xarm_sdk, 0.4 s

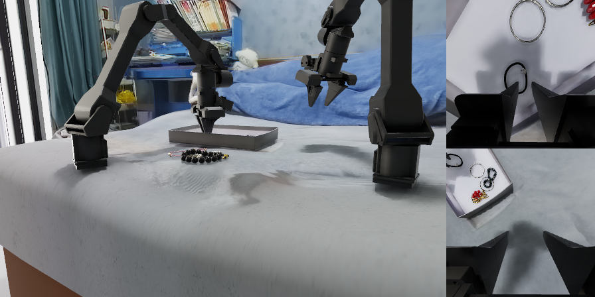R 362 -199 127, 25 23 -94, 67 -74 0, 59. L 360 140 28, 0 1 -100, -86 -51 0, 22. Camera -605 -127 172, 96 21 -19, 22 -98 -1
right.set_servo_cartesian([362.5, -199.3, 126.9, -179.9, -19.6, 42.1])
right.set_gripper_position(583)
left.set_servo_cartesian([359.8, 140.0, 27.9, -179.8, 0.2, -59.1])
left.set_gripper_position(218)

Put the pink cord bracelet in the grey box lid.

right.set_servo_cartesian([362.4, -199.4, 126.9, -179.9, -19.5, 42.1])
right.set_gripper_position(585)
left.set_servo_cartesian([304.2, 139.8, 72.6, -180.1, 0.1, -52.9])
left.set_gripper_position(209)
